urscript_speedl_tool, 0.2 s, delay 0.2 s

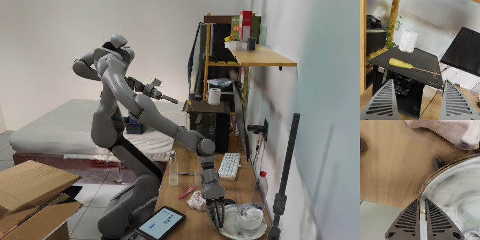R 163 826 954, 15 84 -53, 95 2 31, 16. L -22 535 1818, 93 37 -9, 4 -33 -94, 119. Camera 862, 0 34 94, 100 0 0

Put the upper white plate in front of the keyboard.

speedl(in_tool([-0.016, -0.007, -0.023, 0.00, 0.00, 0.00]), a=5) # right
rq_move(255) # right
speedl(in_tool([0.000, 0.000, 0.000, 0.00, 0.00, 0.00]), a=5) # left
rq_move(2) # left
